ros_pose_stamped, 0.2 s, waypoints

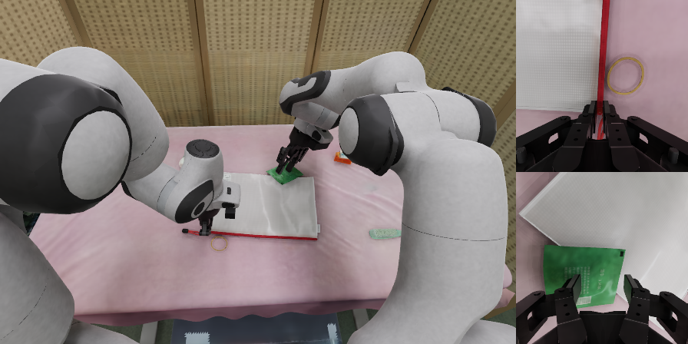R 608 -109 41, -30 36 -88, -58 67 47, 50. L 379 132 32, -1 8 -100, -100 1 1, 8. Camera -56 7 795, 65 -2 -76, -1 -100 3
right_pose: {position: {x: 0.6084, y: -0.1094, z: 0.0406}, orientation: {x: 0.339, y: -0.909, z: -0.228, w: 0.077}}
right_gripper: {position: 0.0501}
left_pose: {position: {x: 0.3785, y: 0.1324, z: 0.0324}, orientation: {x: -0.703, y: 0.710, z: 0.031, w: 0.022}}
left_gripper: {position: 0.0077}

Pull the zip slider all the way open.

right_pose: {position: {x: 0.6258, y: -0.1291, z: 0.0276}, orientation: {x: 0.360, y: -0.900, z: -0.227, w: 0.089}}
right_gripper: {position: 0.0500}
left_pose: {position: {x: 0.3379, y: 0.1604, z: 0.0414}, orientation: {x: -0.711, y: 0.702, z: 0.025, w: 0.024}}
left_gripper: {position: 0.0005}
